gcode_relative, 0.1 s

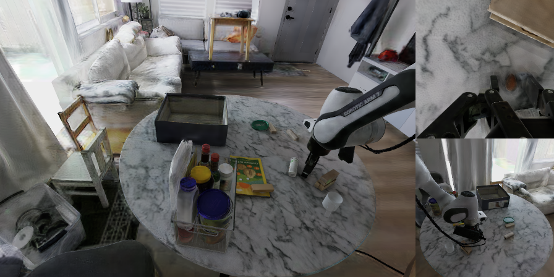R 526 -206 14, 0 0 -100, -28 96 0, 38. Camera 361 470 583, 59 -53 -61, -63 -77 6

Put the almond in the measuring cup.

G91 G1 X0.0 Y0.0 Z0.0 A0.0 B0.0 C0.0 S34.8
